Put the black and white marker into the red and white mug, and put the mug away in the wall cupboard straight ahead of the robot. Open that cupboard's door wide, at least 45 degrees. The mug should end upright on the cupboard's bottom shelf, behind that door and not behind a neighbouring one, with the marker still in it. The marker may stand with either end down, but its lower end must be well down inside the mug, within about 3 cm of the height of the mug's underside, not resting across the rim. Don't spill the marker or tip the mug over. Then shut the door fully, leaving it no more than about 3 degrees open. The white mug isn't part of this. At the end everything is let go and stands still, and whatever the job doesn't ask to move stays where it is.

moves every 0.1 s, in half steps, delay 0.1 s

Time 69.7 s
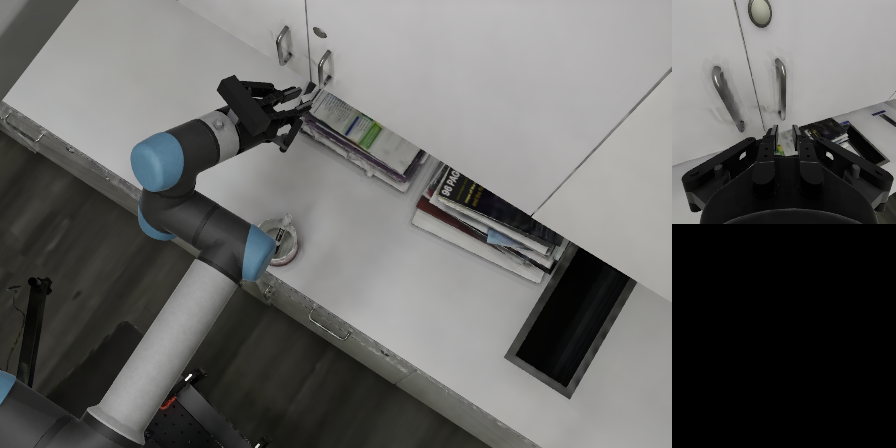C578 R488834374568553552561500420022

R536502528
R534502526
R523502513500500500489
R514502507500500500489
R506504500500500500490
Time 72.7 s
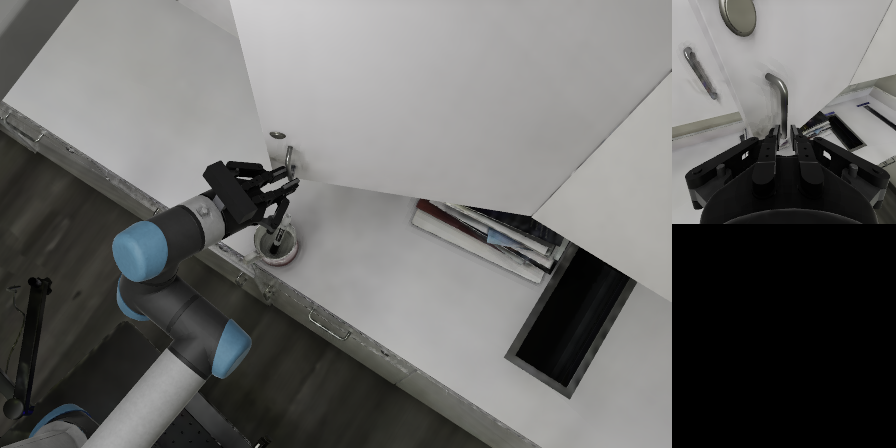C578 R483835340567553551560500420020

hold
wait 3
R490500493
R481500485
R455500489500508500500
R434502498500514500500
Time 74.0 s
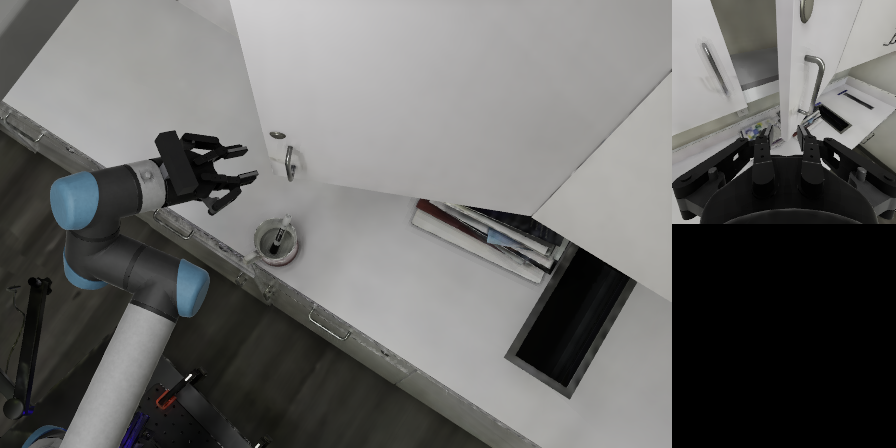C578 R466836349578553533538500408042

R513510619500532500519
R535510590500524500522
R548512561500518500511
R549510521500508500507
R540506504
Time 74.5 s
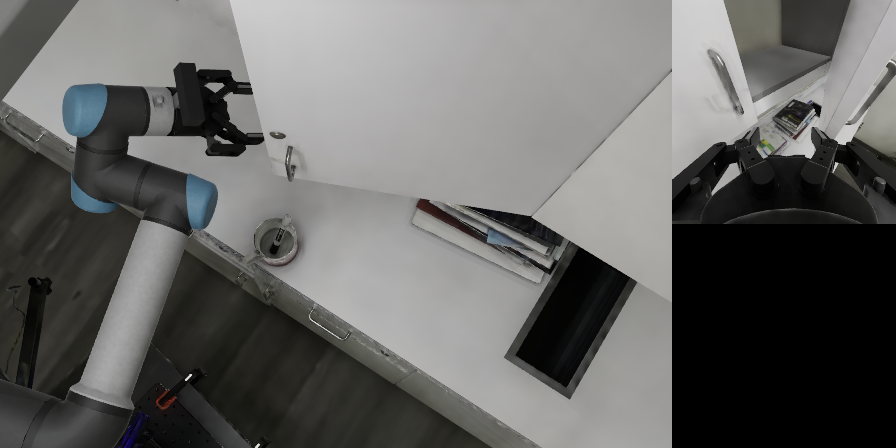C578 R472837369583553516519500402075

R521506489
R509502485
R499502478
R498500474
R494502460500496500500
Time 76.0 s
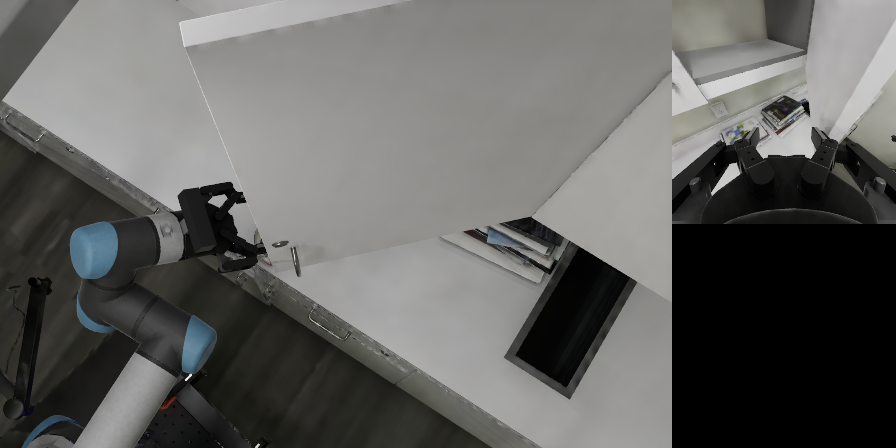C578 R474843322580553528533500406075

R532512378500488498500
R539512380500488500500
R543512380500488500500
R549512391500488500500
R548512399500488500500
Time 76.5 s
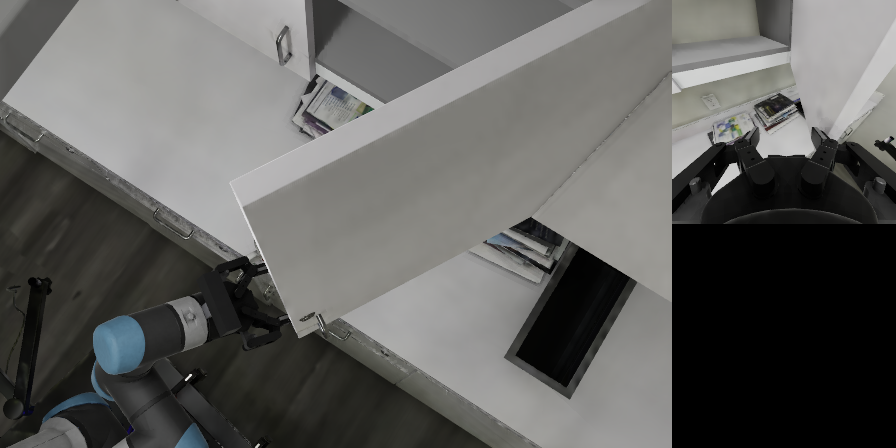C578 R482846294577553536542500409075

R543510420500490500500
R538508434500492500500
R527506460
R518506473
R507504490
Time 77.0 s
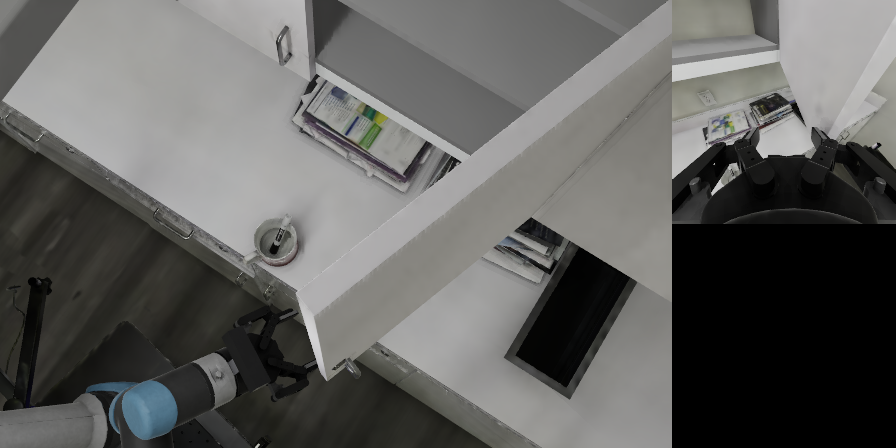C578 R491848278574553540548500412075

R504502494
hold
hold
hold
hold
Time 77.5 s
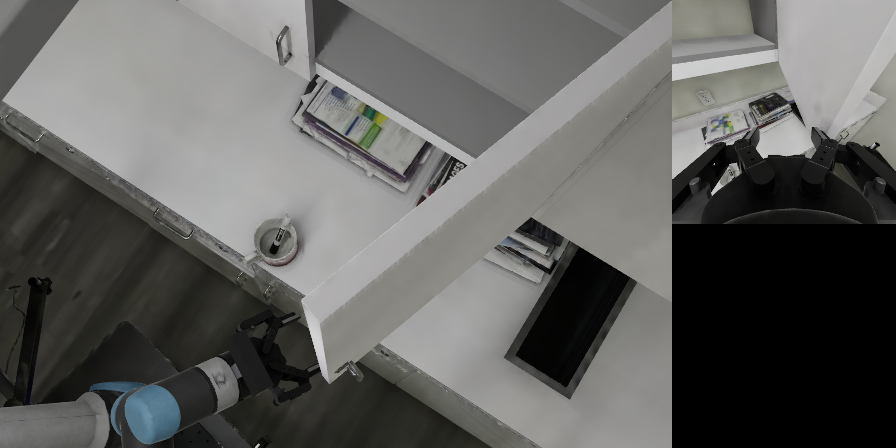C578 R491848277574553540548500412075

R491506511
R485514523
R465542548
R456564565
R451600573500494502494
R460620566498490504494
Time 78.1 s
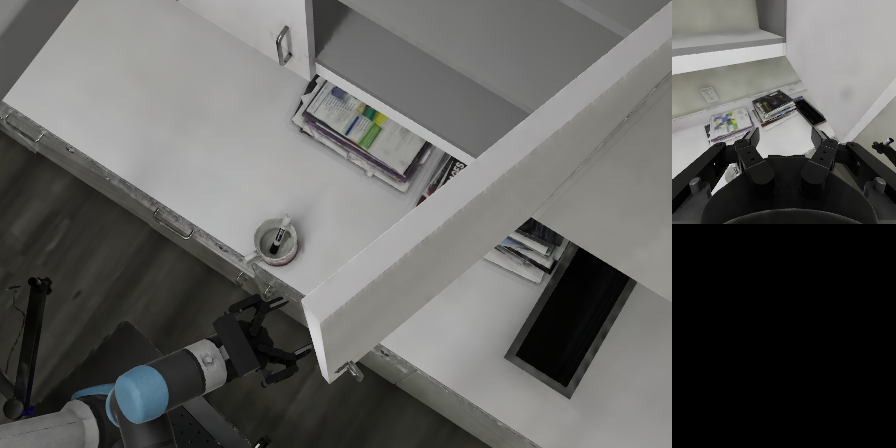C578 R485856286574553541548500412075

R464638558498488506488
R469638556498490504494
R469640554498490504488
R469640554498490504494
R469640554496490506489
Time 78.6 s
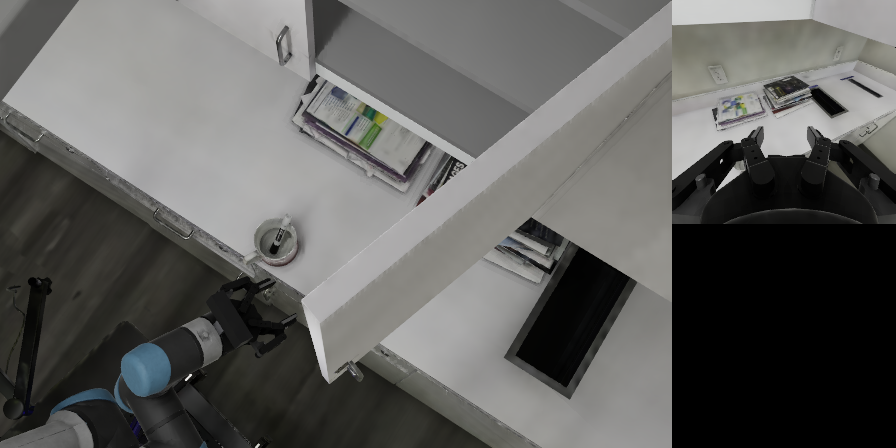C578 R477886299569556546555500417060

R469640554498490504494
R469640554498490504489
R469640552498490504494
R469640554496490506489
R467640552496490506494
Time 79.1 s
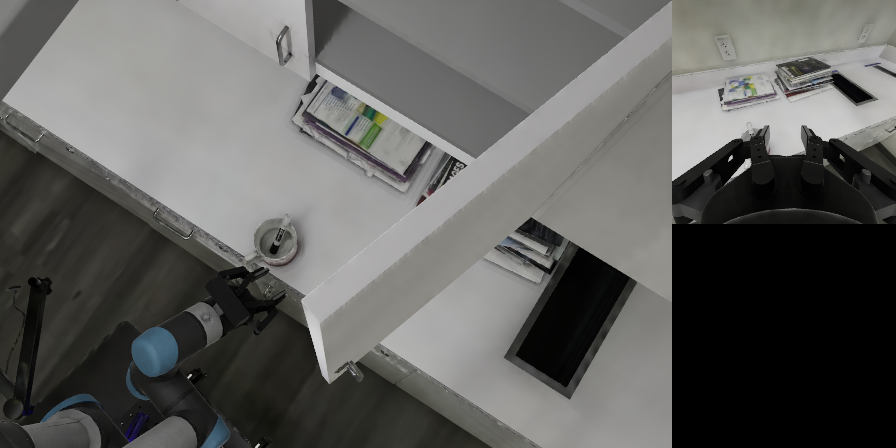C578 R471917311564559550562500421046

R469632550498490504490
R471622544498492504495
R480588533498494502494
R485560523
R493526510
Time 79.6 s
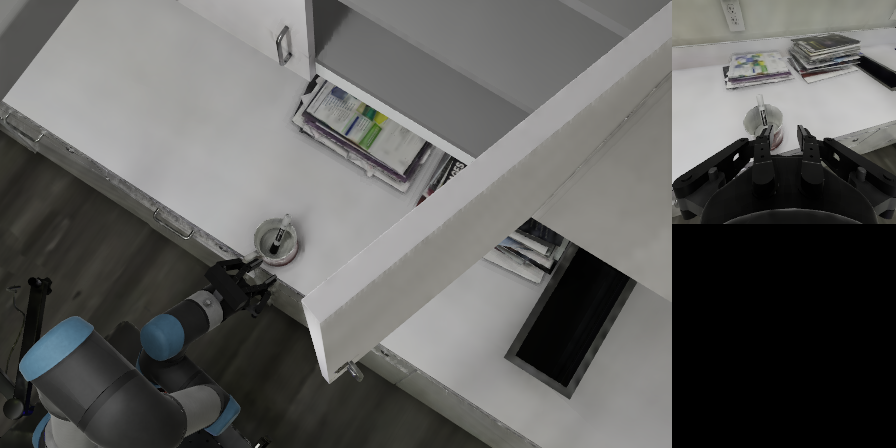C578 R465943321559562553567500425035

R496512506
hold
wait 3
R507506508510500501500
R517512517518500499500
R532524532532500498500
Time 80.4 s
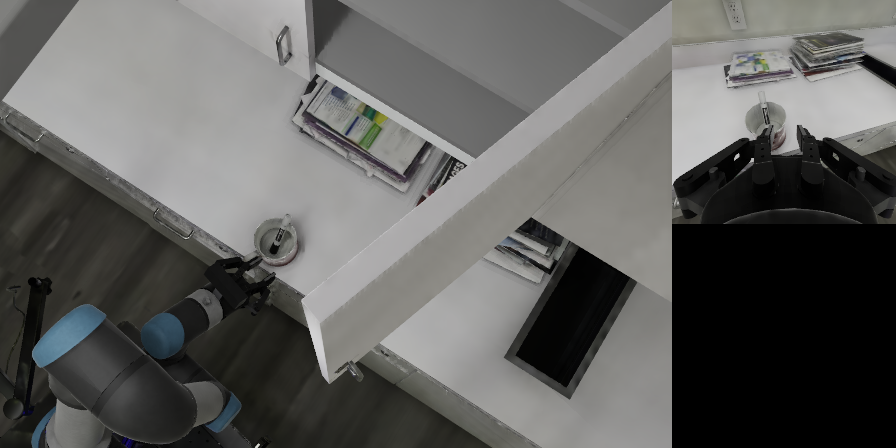C578 R465945323559560555567502426034

R542530541542502495500
R542534539530502498500
R534532530514502499500
R528528526
R529532524
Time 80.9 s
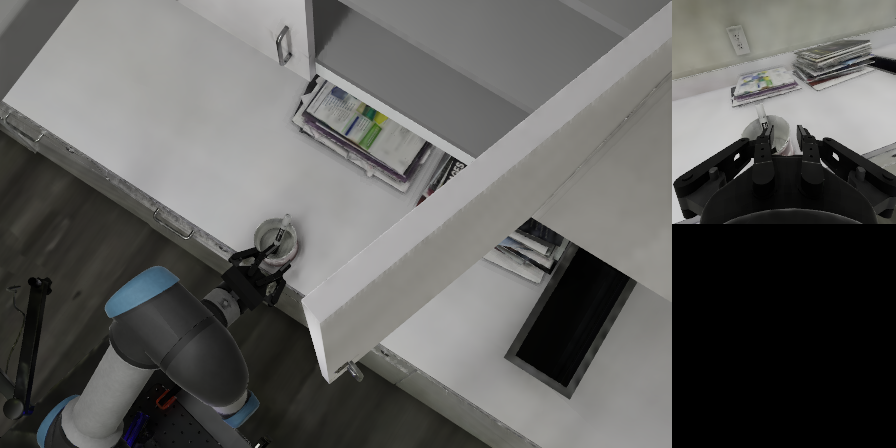C578 R473952331560546565567516427034

R525528520
R521524517
R513514509
R506508504
R502504498498500500466
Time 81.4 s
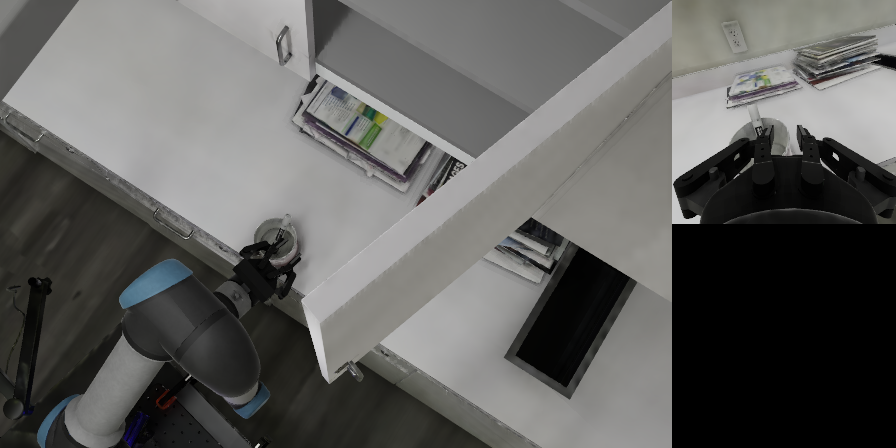C578 R477956335560546565566516427034

R502504500498500500466
R502504500500500500467
R500504500500500502481
R500502498500500500493
R500502498498500500492
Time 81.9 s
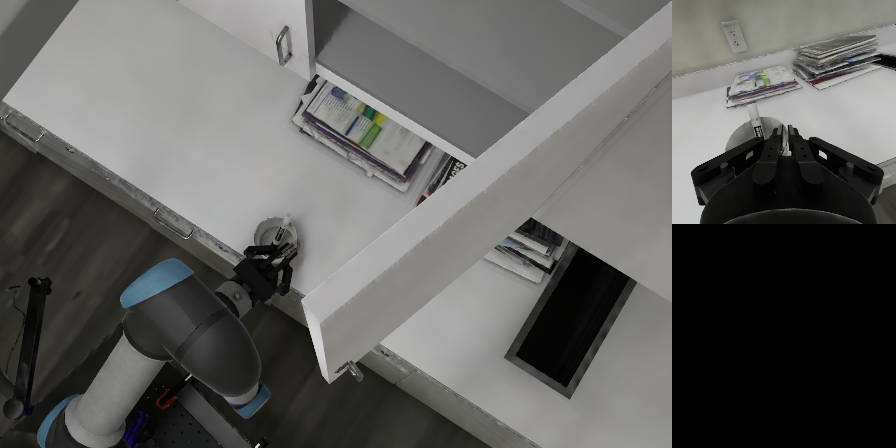C578 R477956335560546565566516427008

R500492498500500500492
R500480498
R502452500
R502428500
R504408500
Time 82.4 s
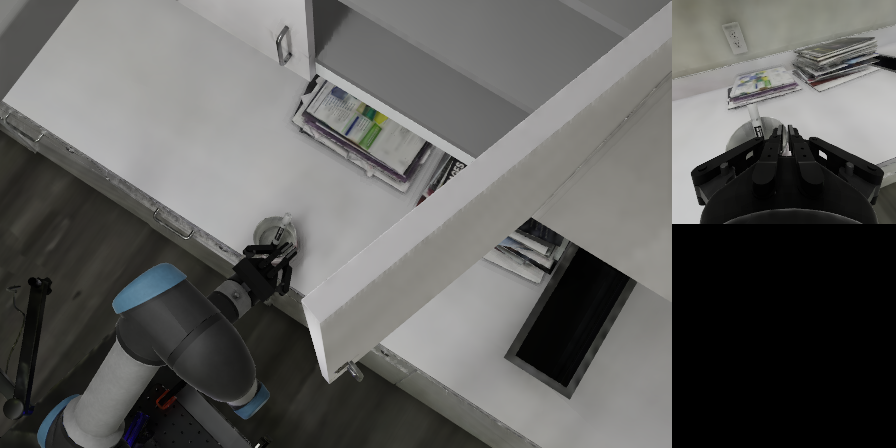C578 R477952335560547565566516427008

R506402500500502500493
R510384503
R512366505500504498493
R512352505502504498493
R512348505502506498493
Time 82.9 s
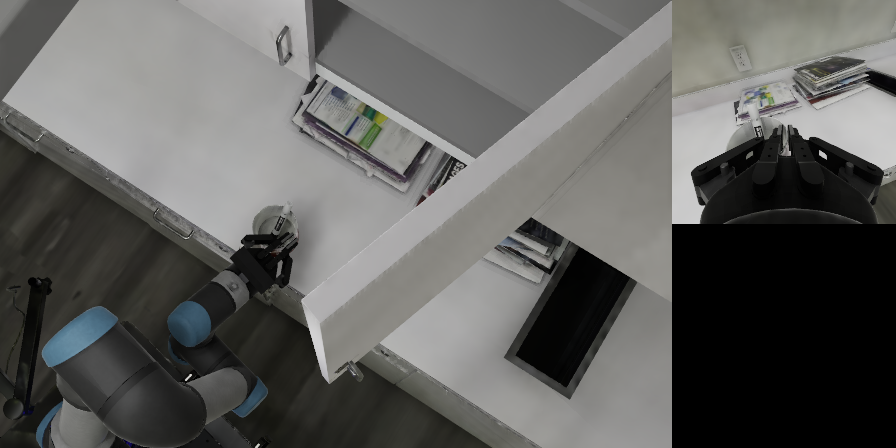C578 R479928335561547564565516426008

R512346503
R512344505500504498493
R512344505500504498493
R512344505502506498493
R512344503502506498493
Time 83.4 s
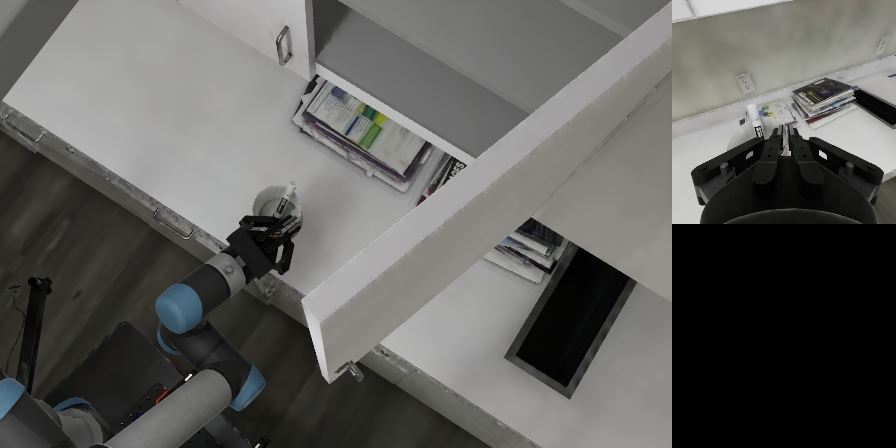C578 R482895336563548561562516423008

R510344505
R513344509500504498493
R515346511502506498493
R523346519
R525348524
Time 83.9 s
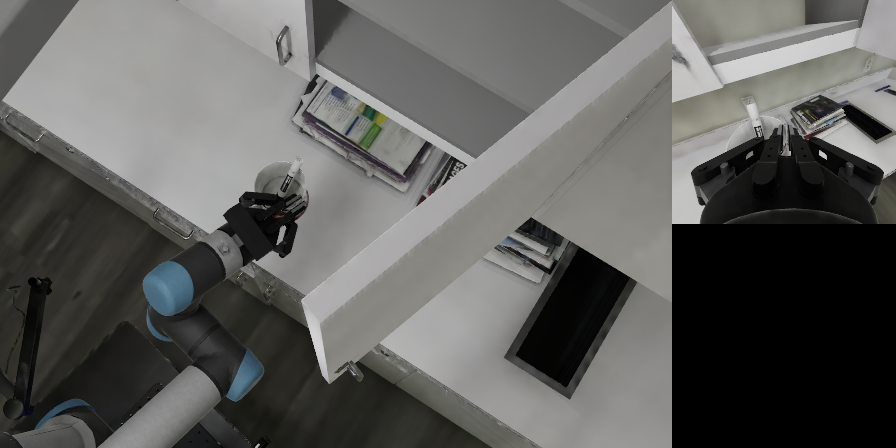C578 R485862338566547558559516421008

R532352534
R538356538
R545366549
R549372551
R545394549
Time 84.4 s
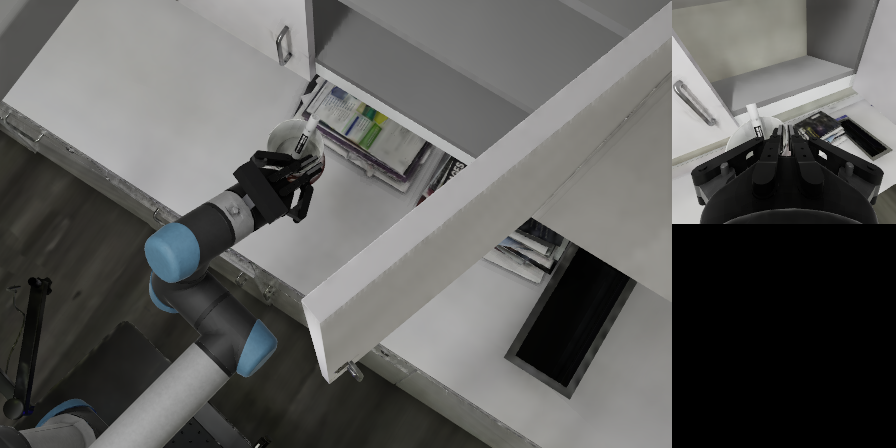C578 R494830347566547558559516421008

R537410542
R524440530
R517458519
R507482508
R502490504
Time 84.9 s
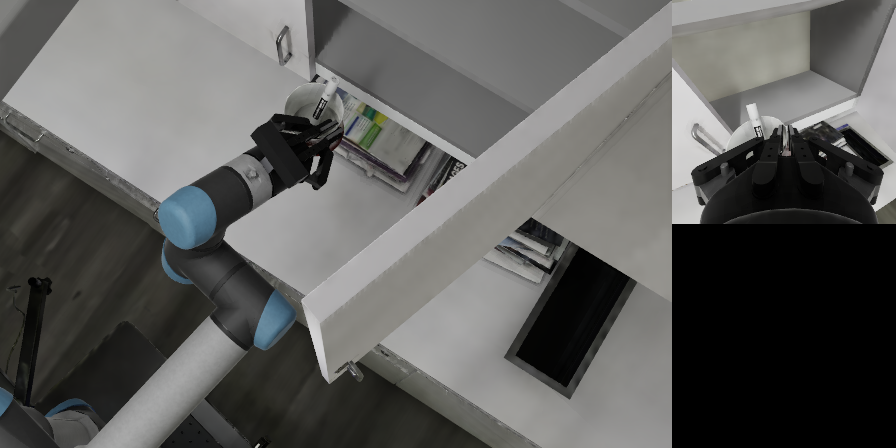C578 R501815354567547558559516421008

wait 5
R506498508
R513498517
R530502540
R543504557
R559506580
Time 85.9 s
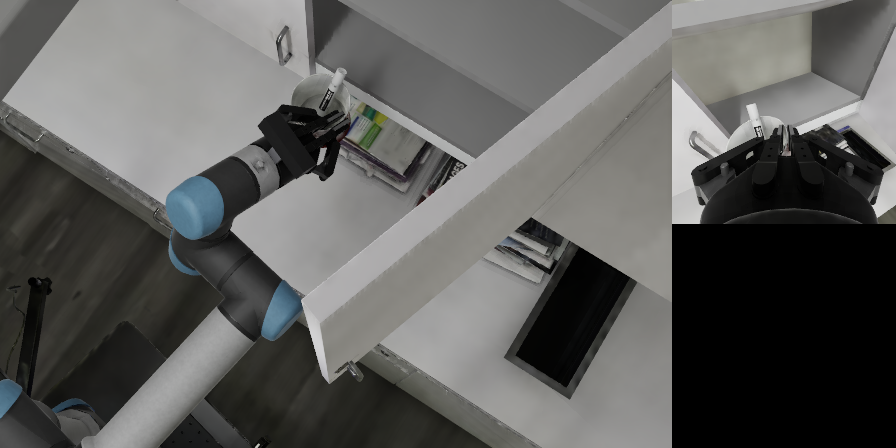C578 R504814359567546558559516421008

R567508590
R568508594
R565510590
R555510578
R548512571
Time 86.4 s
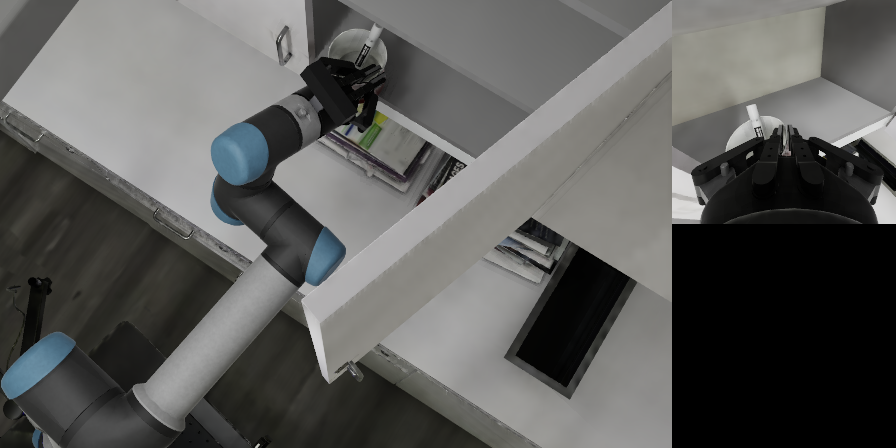C578 R519816378567546559559516421008

R542512565
R542512565
R533510552
R524510540
R513510523
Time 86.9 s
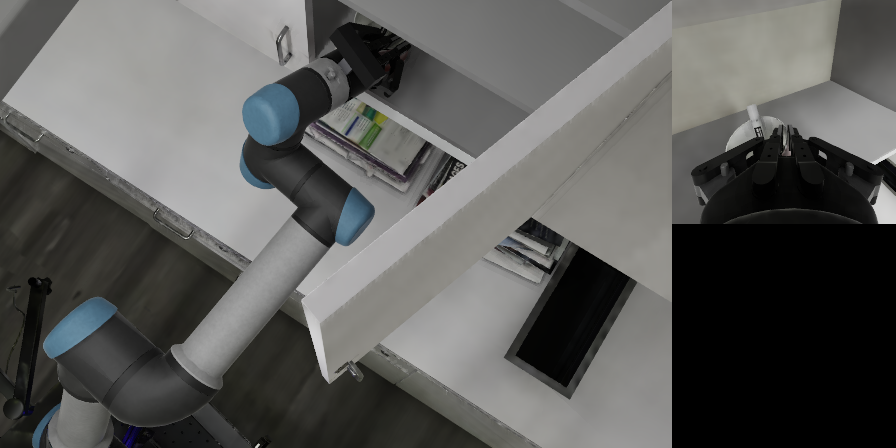C578 R528817391567546559559516421008

R509514515
R504510506
R502506504
R500504504500502500527
R502504504500502500527
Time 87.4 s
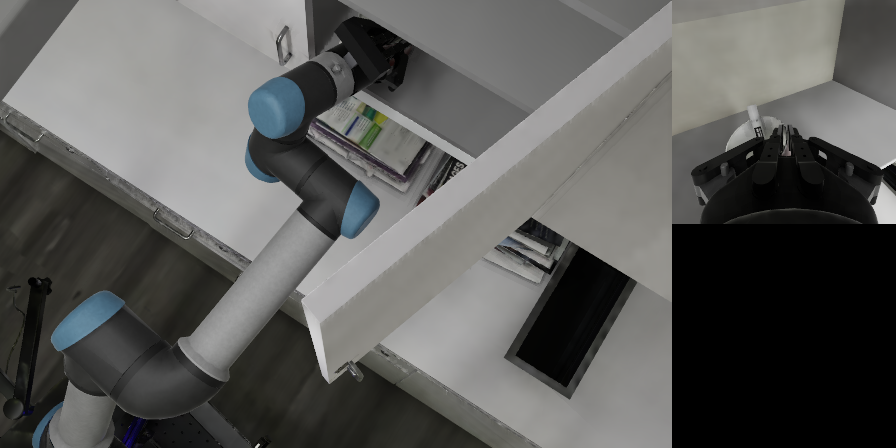C578 R529819394567546558559516421008

R502504502500500500527
R502502502500500500516
hold
hold
hold
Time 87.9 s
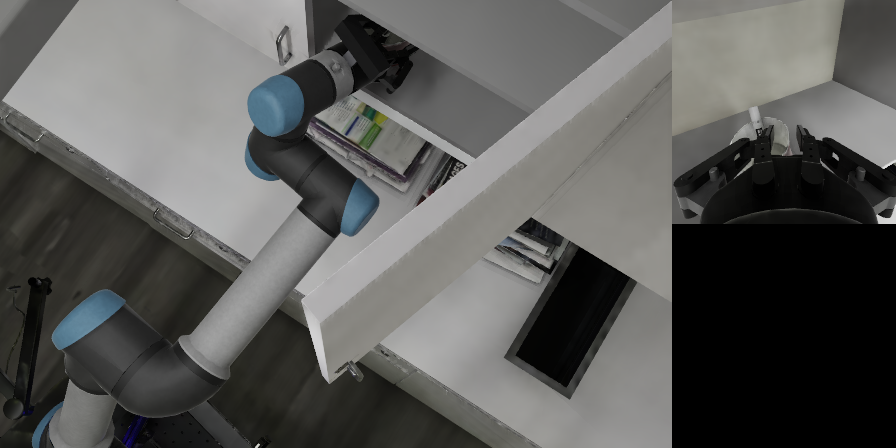C578 R529819394567546558558516420034

R490494493
R481484487
R464468474
R454458465
R431460450
R418468439
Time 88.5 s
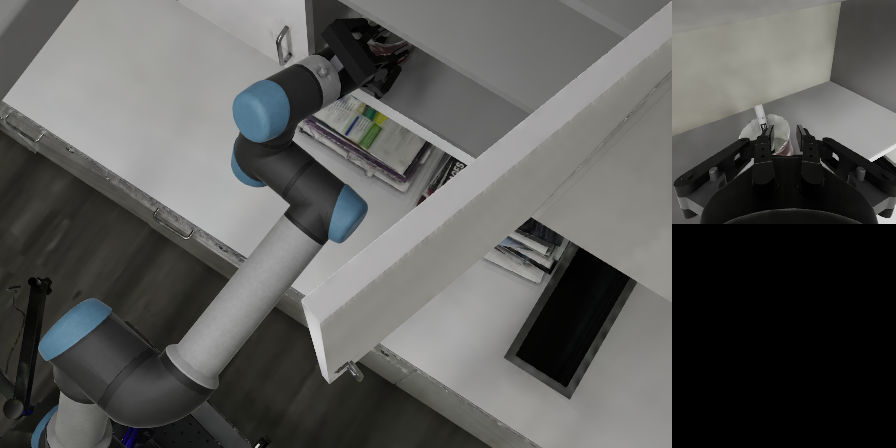C578 R523814390567546558558516420034

R401478418496498500500
R398482404492496498500
R401488388486492495500
R405490382482490495500
R417494387482488495500
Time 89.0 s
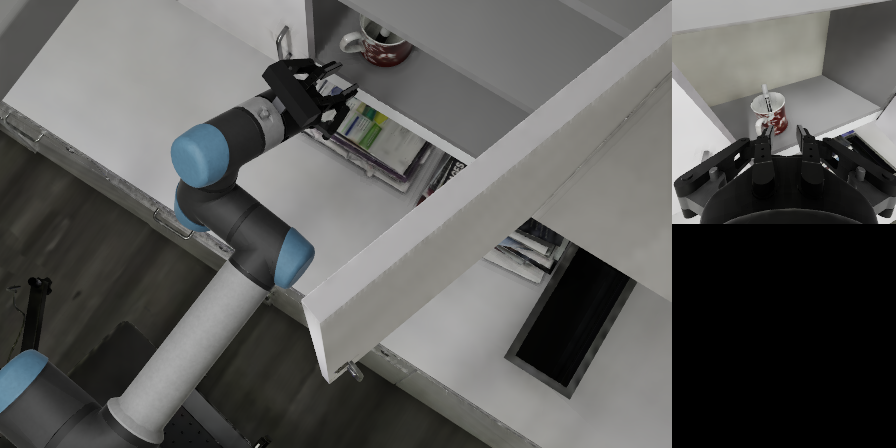C578 R502811370566549557561510421034

R424496395484490495500
R447498423488492495500
R463498446492496498500
R485498475
R495498488
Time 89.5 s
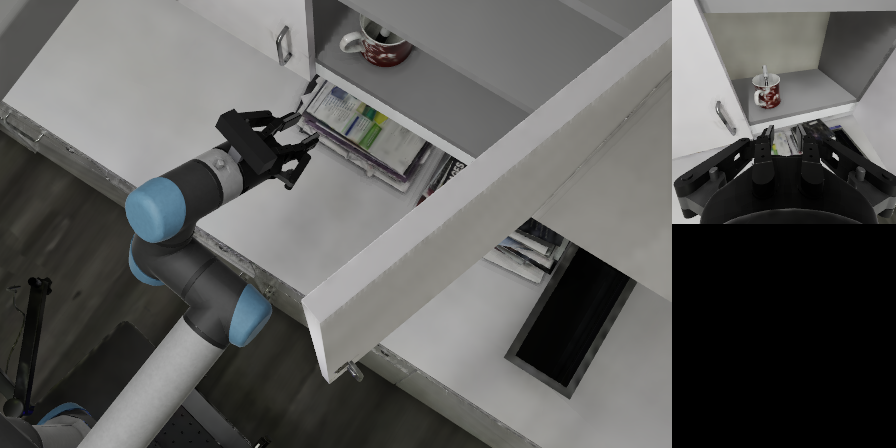C578 R489811352564553556566501425034

R500498496
R500498496
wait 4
R497504488
R493508476
R485520443500500500495
R481530419500498500495
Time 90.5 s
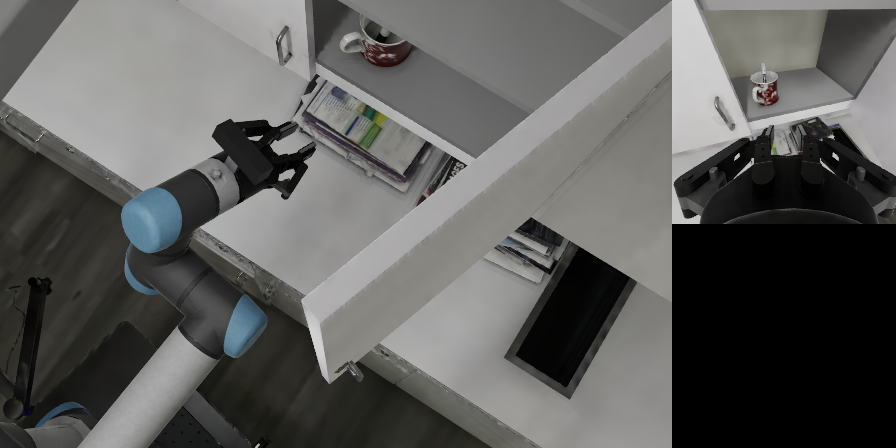C578 R488812348564553556566500425034

R475542386500498500489
R472544374500498498494
R468548364500498498488
R468548364500498498494
R470548364500498500489
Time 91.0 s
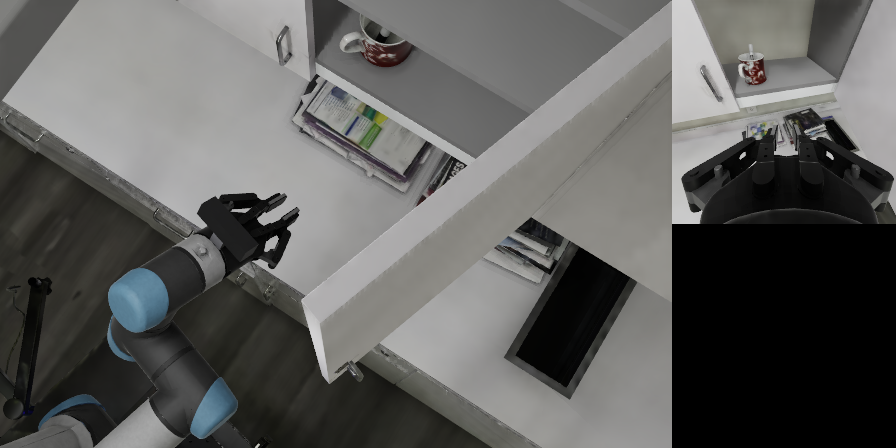C578 R482822322563553557567500426020

R470550364500498500494
R472550366502498500488
R472552364502498500493
R487546377500498500489
R499542388500498500495
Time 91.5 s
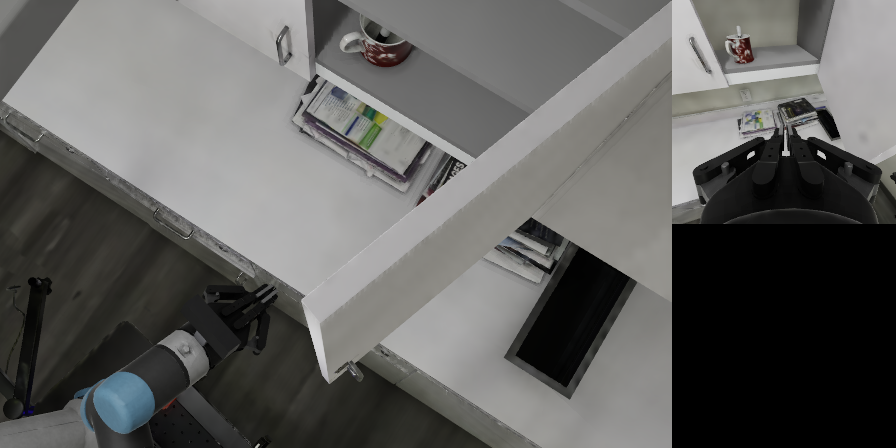C578 R475834291562553558568501427005

R513534411500494500500
R519530423500492498500
R526524435500490498500
R528524440500490498500
R542526432500488498499
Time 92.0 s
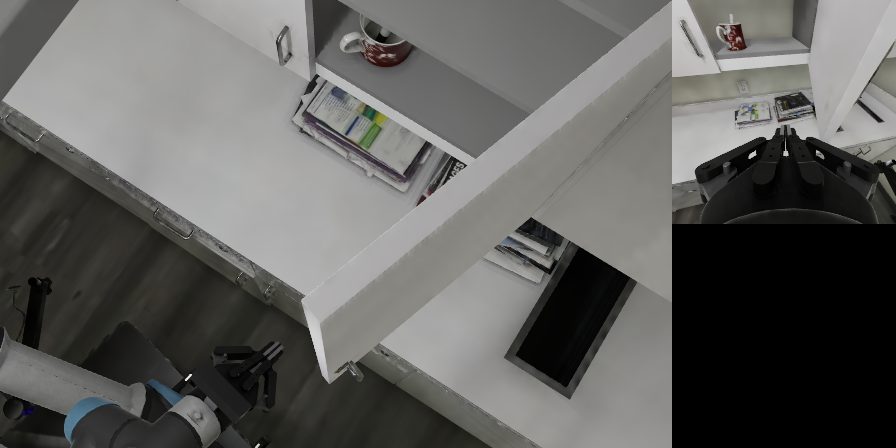C578 R479842272558553561572501431002

R553530425498484498499
R574538408498482500499
R582542399500478500499
R591542423500480500499
R591536457500482500499
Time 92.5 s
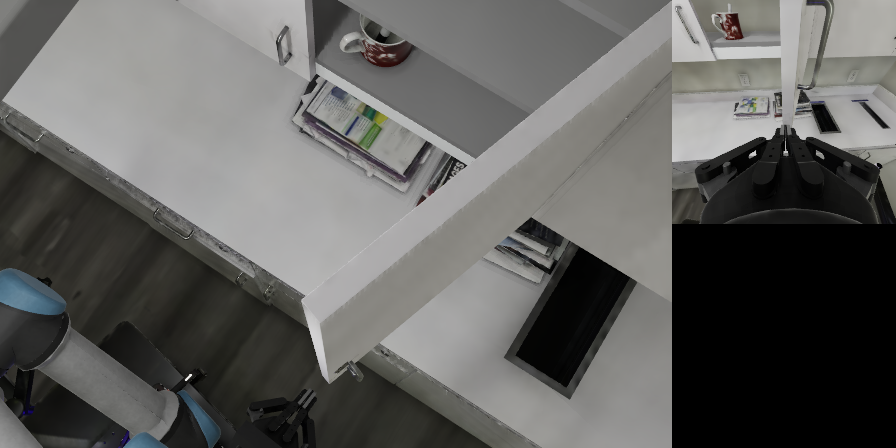C578 R493850253550553569581500441002

R581524517500492502499
R569516548
R547508557
R532506540
R511504525
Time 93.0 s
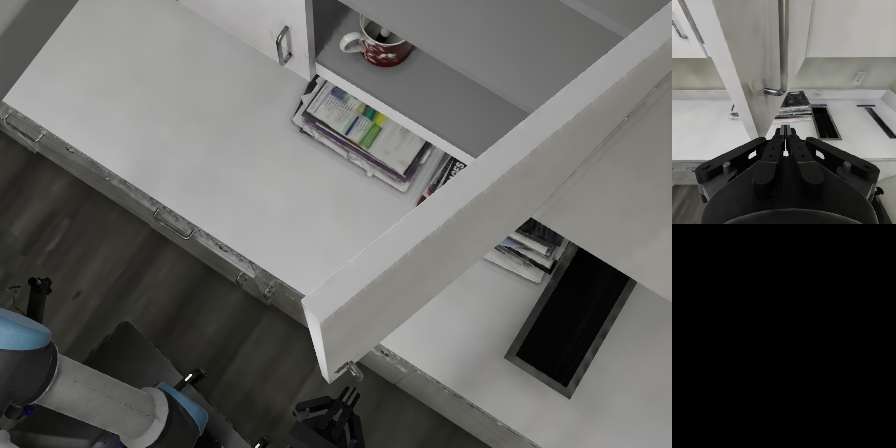C578 R508854257546553571584500445002

R497504520
R487504517
R485502519
R478502529
R474500534
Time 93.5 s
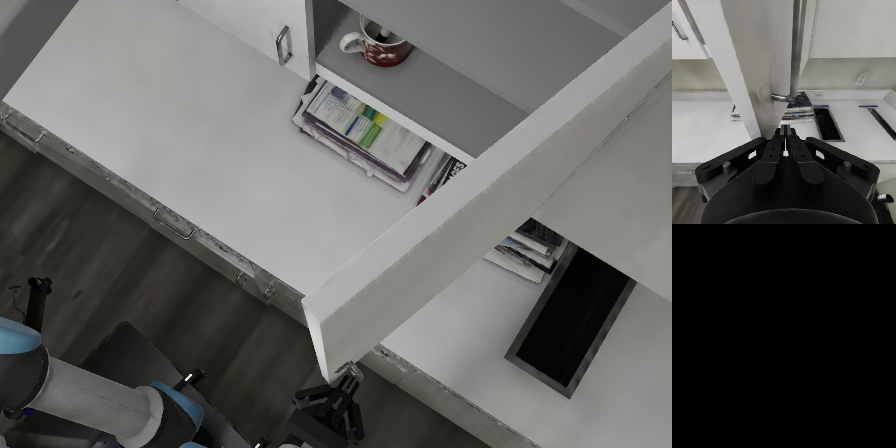C578 R507854262546553571584501445002

R461502552
R452500563
R439502586
R434500600
R433502618
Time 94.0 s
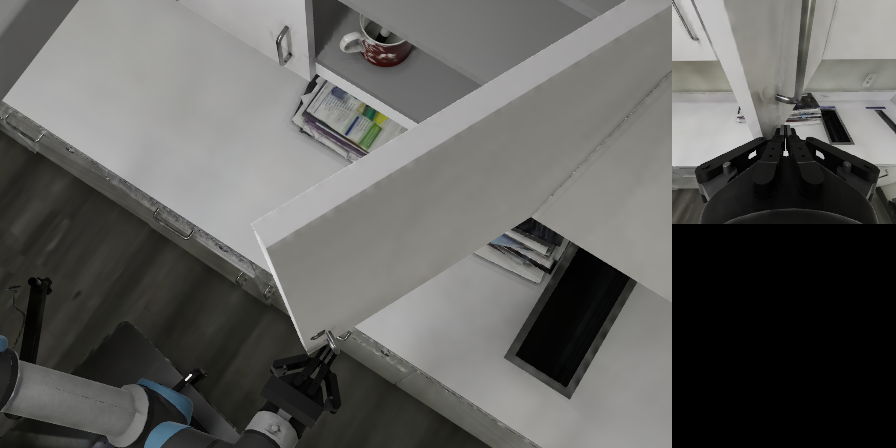C578 R497854275546553571584501445002

R436500626
R444502633
R450502635
R462504638
R467502640
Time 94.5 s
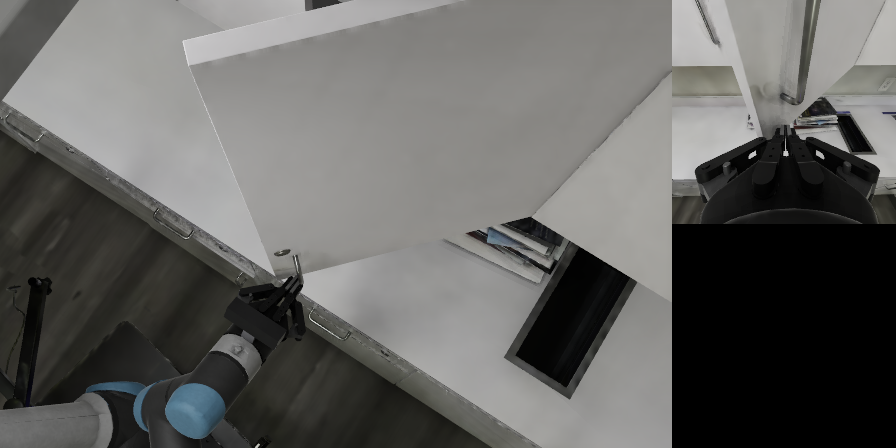C578 R484854304546553571584500445002

R479500643
R485500643
R495500646
R501500646
R511500645
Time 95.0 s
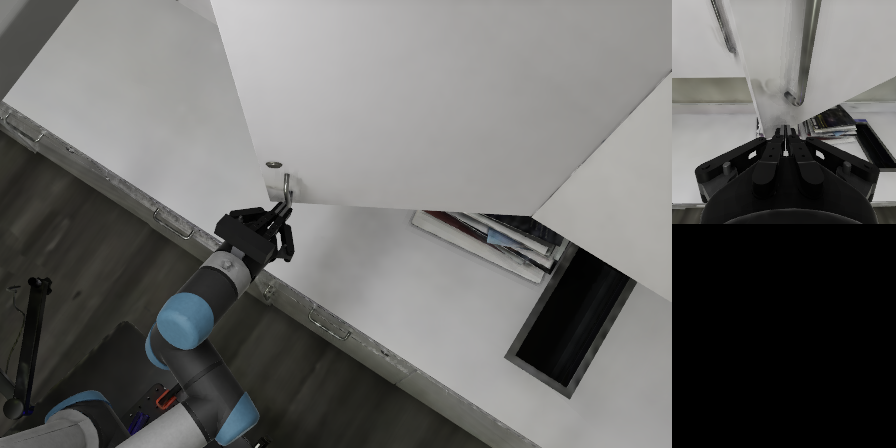C578 R480855336546553571584501445002

R519500645
R528500638
R532500632
R531502610
R530502596
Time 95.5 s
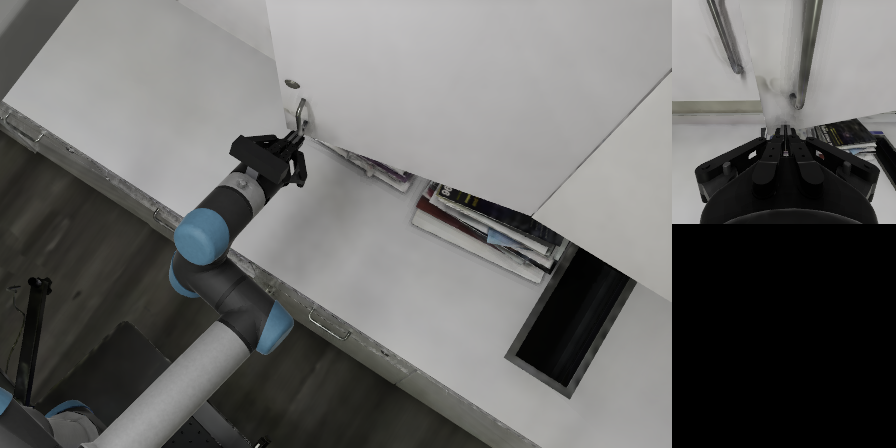C578 R486854366546553571584501445002

R526502572
R522502559
R517504545
R517504543
R514504535
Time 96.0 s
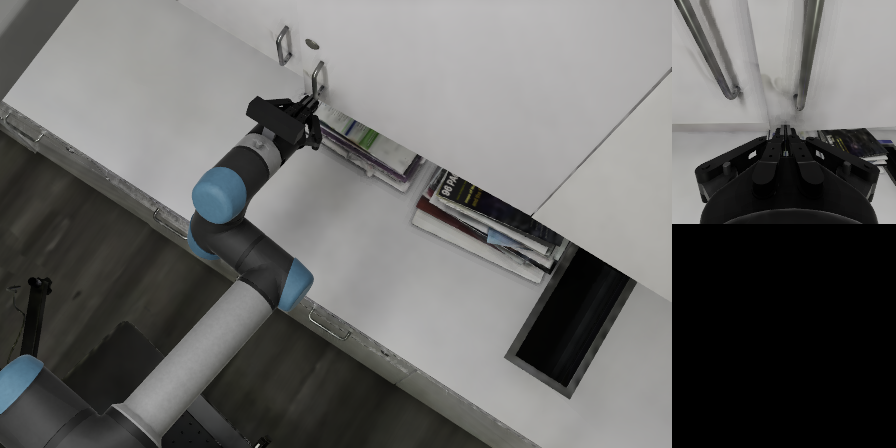C578 R491854380546553571584501446002

R510504529
R503504516
R499504510
R498504504
R498504504
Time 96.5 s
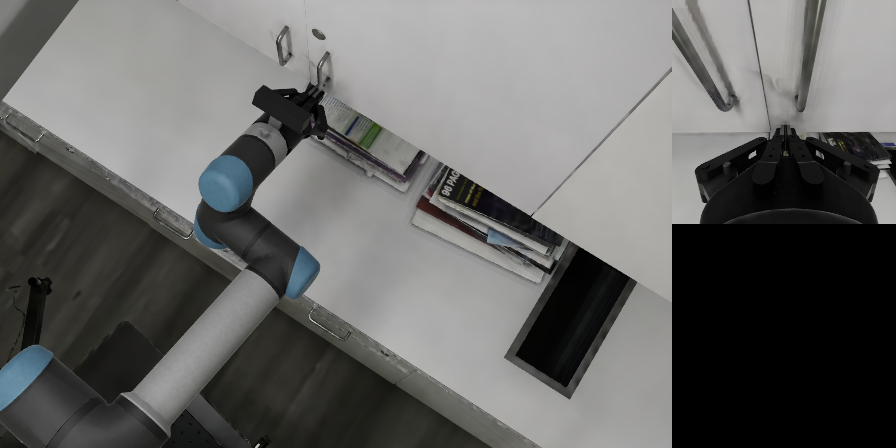C578 R493854384546553571584501446002

R500502504
hold
hold
hold
R493498488500500500514
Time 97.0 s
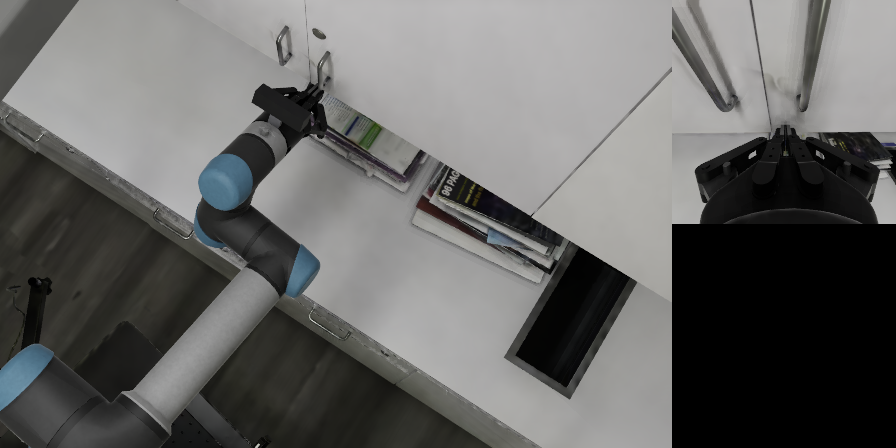C578 R493855385546553571584501446002

R483496477500500500510
R463488444500500498540
R449480421500500498530
R438474402500500498540
R440472402500500500540
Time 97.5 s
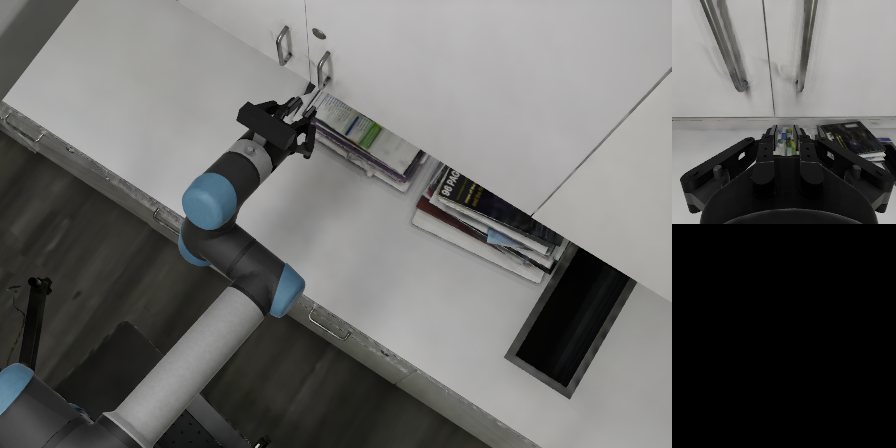C578 R486853375546554571584500446031

R455478423502500500540
R471484446502500500537
R487492475500500500524
R497494488500500498512
R500496496
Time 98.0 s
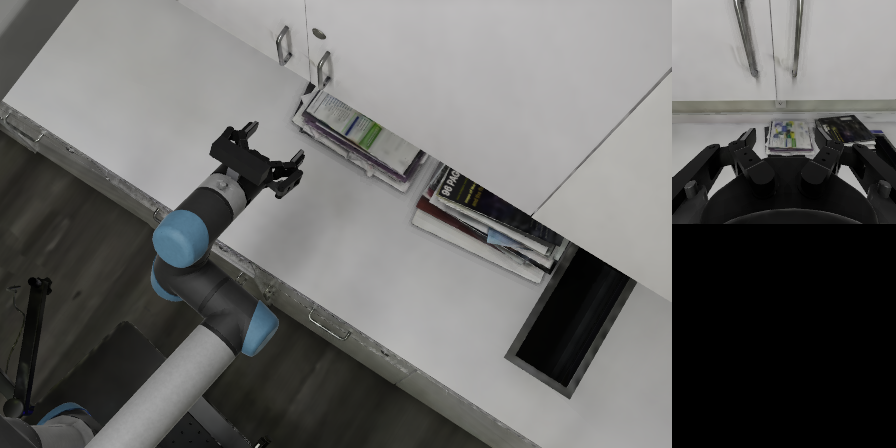C578 R478850362546554571584501446085

R500496496
R500496496
R500496498
R500496498
hold
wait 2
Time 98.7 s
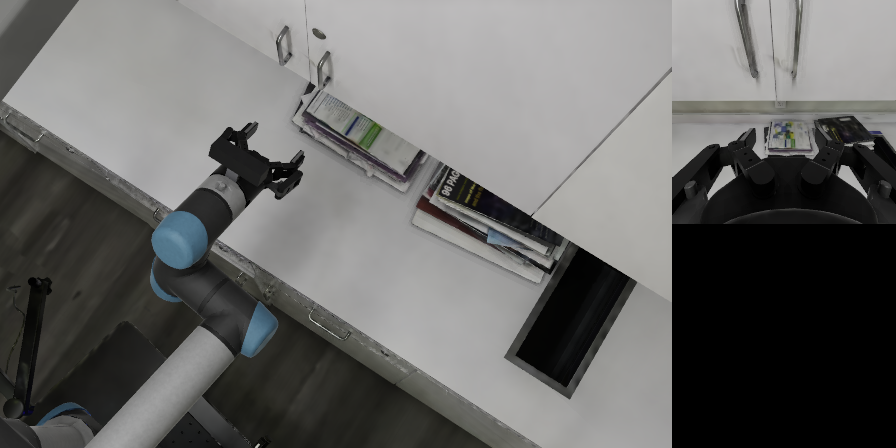C578 R478850362546553571584500446085

hold
hold
hold
hold
hold
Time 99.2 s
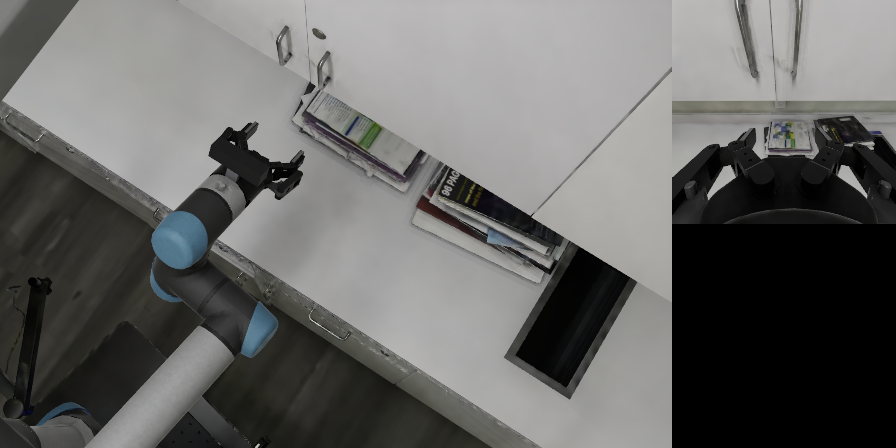C578 R478850362546553571584500446085

hold
hold
hold
hold
hold
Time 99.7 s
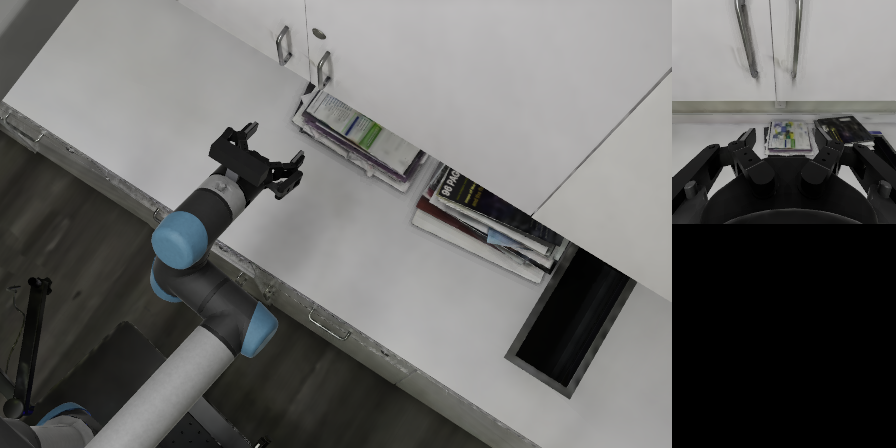C578 R478850362546553571584500446085

done
